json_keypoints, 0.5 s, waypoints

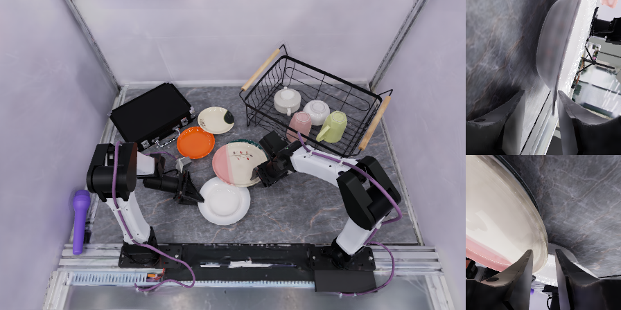R 250 -43 57, 13 27 -96, -85 -47 -24, 25. L 192 158 26, -6 -91 -40, 0 -40 91, 31. Camera -154 7 969, 49 3 -87, 2 -100 -3
{"right": {"points": [234.9, -75.0, 171.8, 268.8, -32.3, 62.6, 231.1, -53.4, 51.8]}, "left": {"points": [198.6, 267.8, 74.0, 191.9, 148.0, 48.7, 191.9, 168.5, 2.4]}}

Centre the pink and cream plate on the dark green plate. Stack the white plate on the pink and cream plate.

{"right": {"points": [234.7, -74.2, 171.9, 268.4, -32.1, 62.5, 231.5, -52.9, 51.8]}, "left": {"points": [198.0, 266.4, 79.0, 193.5, 145.6, 58.2, 193.4, 164.1, 11.6]}}
